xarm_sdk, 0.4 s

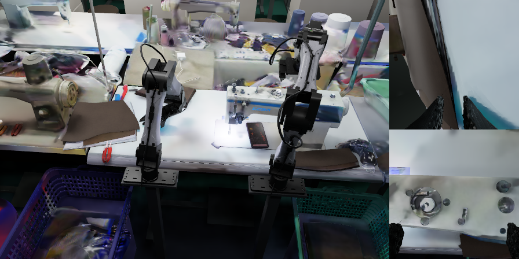R 272 -280 319, 47 2 -88, 3 -100 -1, 94. L 320 334 19, 2 86 -51, -2 -51 -86, 21. Camera -776 5 986, 74 6 -67, 9 -100 0
right.set_servo_cartesian([271.9, -280.5, 318.9, -179.4, -27.8, 1.2])
right.set_gripper_position(850)
left.set_servo_cartesian([319.5, 334.2, 18.5, -120.6, 0.7, -1.5])
left.set_gripper_position(186)

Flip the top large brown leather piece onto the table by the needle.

left.set_servo_cartesian([311.5, 355.9, 17.6, -120.9, 0.4, -1.2])
left.set_gripper_position(179)
